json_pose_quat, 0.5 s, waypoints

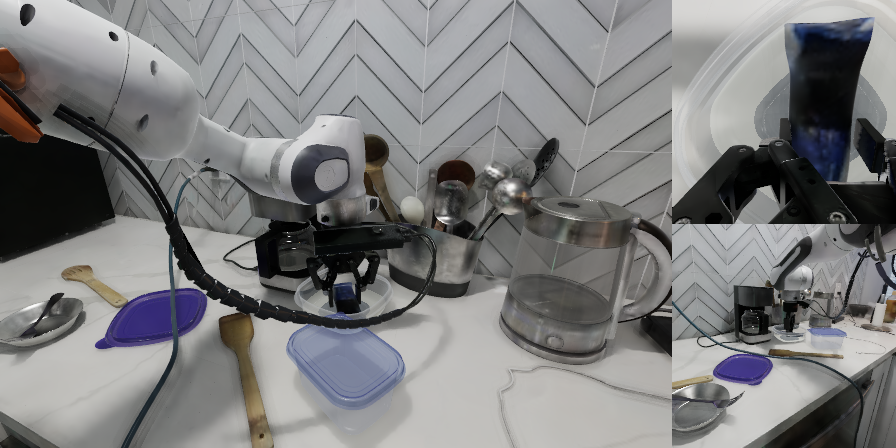R 713 -133 27, -1 -2 -100, -65 76 -1, 50. Camera 242 -422 400, 78 51 -36, 53 -84 -3
{"arm": {"position": [0.713, -0.133, 0.027], "rotation": [0.009, 0.346, -0.938, 0.008], "gripper": 0.050}}

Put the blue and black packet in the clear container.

{"arm": {"position": [0.729, -0.144, 0.025], "rotation": [0.006, 0.372, -0.928, 0.006], "gripper": 0.010}}
